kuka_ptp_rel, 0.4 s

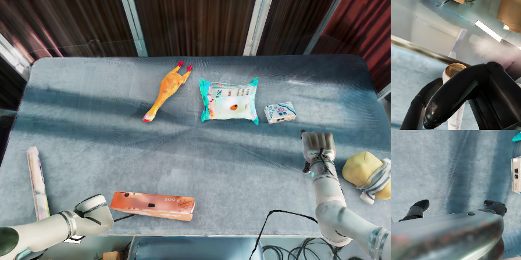R joints 36 -74 30 -98 -10 57 -74, 481 -365 117, 8 -1 -100, 99 -13 8, 99, tips -1 72 137, -7 157 143, -16 79 91, -33 80 77, -49 79 65. L joints -54 -102 -23 -63 -59 102 19, 286 447 20, 34 15 -93, -41 91 0, 35, tips -11 93 123, 4 121 149, 11 78 90, 26 80 78, 42 87 67. Camera 188 -36 863, 47 1 -88, -3 -100 -3

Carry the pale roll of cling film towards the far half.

R: GRIP(104.1)
L: PTP_REL {A1 -0.20, A2 3.81, A3 -1.03, A4 -5.93, A5 -1.42, A6 2.55, A7 -1.47}
L: GRIP(0.0)
